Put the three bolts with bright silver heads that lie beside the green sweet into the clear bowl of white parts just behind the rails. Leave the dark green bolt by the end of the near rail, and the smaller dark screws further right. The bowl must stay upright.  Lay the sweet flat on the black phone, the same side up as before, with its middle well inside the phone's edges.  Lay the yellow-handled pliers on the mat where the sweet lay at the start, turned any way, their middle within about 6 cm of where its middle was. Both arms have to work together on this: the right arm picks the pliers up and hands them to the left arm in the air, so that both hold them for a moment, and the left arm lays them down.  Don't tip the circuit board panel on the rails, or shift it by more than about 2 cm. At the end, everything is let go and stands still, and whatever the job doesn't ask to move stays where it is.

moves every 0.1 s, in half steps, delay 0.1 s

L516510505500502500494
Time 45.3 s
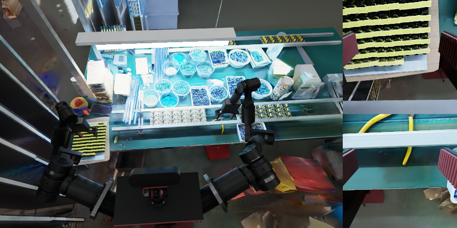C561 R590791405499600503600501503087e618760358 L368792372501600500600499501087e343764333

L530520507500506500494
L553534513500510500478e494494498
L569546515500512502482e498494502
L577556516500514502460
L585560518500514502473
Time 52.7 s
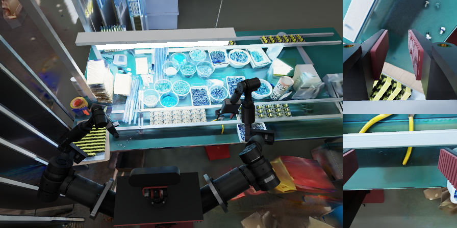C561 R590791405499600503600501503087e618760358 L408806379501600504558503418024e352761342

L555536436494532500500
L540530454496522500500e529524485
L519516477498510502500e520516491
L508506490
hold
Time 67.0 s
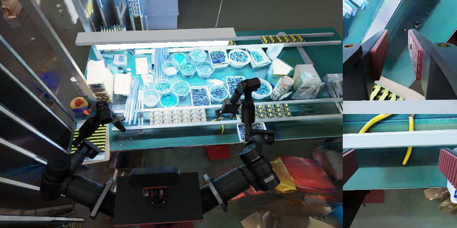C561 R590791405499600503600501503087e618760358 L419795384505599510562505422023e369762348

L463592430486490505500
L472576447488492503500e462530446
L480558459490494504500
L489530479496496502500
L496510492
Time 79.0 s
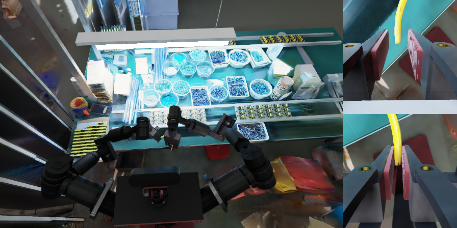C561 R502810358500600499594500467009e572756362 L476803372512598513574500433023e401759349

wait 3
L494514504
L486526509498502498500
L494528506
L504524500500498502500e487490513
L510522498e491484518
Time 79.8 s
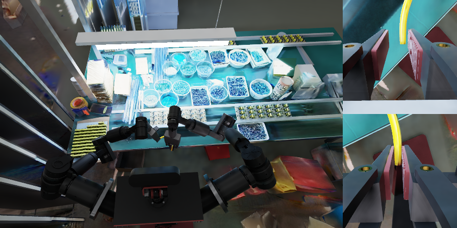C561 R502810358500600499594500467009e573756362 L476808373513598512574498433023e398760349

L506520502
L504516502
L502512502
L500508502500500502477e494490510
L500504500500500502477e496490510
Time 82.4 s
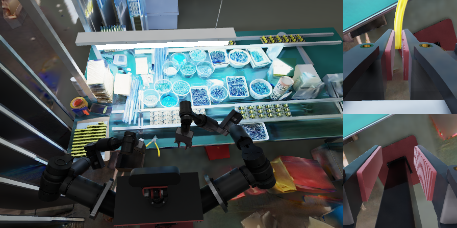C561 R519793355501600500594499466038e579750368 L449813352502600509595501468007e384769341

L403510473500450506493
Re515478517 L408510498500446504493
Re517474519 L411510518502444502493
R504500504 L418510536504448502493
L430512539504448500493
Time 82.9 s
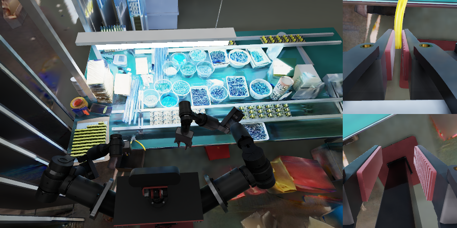C561 R519793355501600500594500466038e581747371 L425815351494599509599504516007e374777328

L438510549508454500493
Re513478515 L442510549508458500493
Re513478515 L446512548508462500493
L450514546508466498493
L464516534506476498493
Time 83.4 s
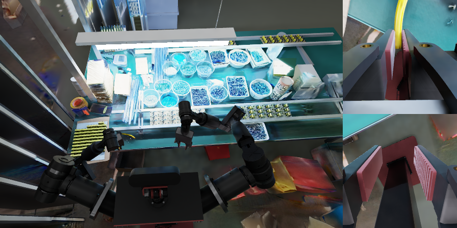C561 R519793355501600500594500467038e582745372 L411818363491599513585501552007e366779323

L475516523504484500493
L487514511502492500493
Re510482510 L494514504
Re510484510 L498508500e507506488
Le510506492
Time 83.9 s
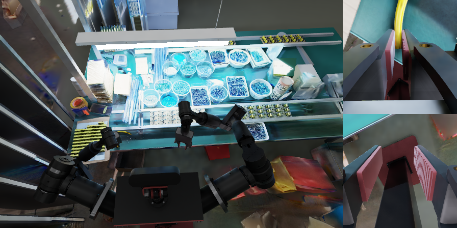C561 R519793355500600500594500466038e583744373 L406821367490598515579499561007e362779320

hold
hold
hold
L500500500500500500515
L500500500500500500515
L502480498500500500517
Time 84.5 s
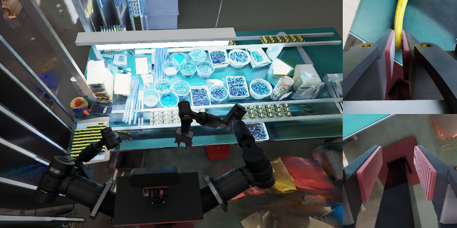C561 R519793355501600500594500466038e583743373 L406821367490598515579499561013e364779320

L504462494500500500507
L516438499498500500524
L524420503498500502522
L526426505502502500515
L522442503
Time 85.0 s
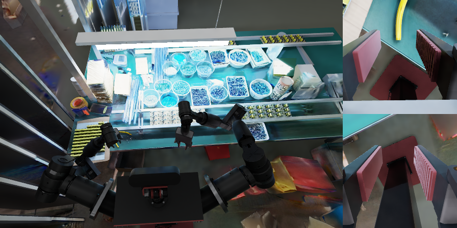C561 R519793355501600500594500466038e583743373 L408808367488598513579501561043e373778327

L512470501
L508490500
hold
hold
hold
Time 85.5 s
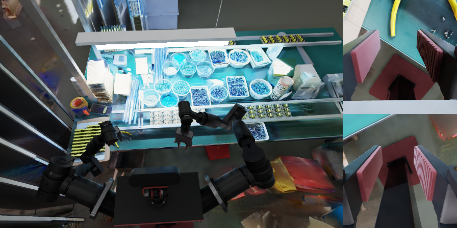C561 R519793355501600500594500466038e583743373 L410803367489598514579500561044e378776332

hold
hold
hold
hold
hold
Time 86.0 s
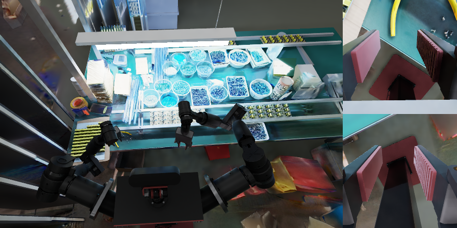C561 R519793355501600500594500466038e583743373 L410803367489598514579500561044e378776332

hold
hold
hold
hold
hold
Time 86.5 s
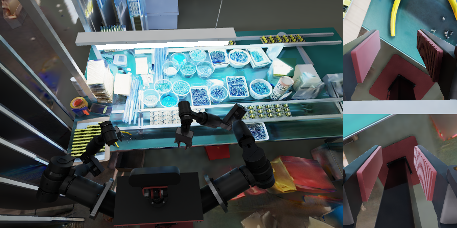C561 R519793355501600500594500466038e583743373 L410803367489598514579500561044e378776332

done
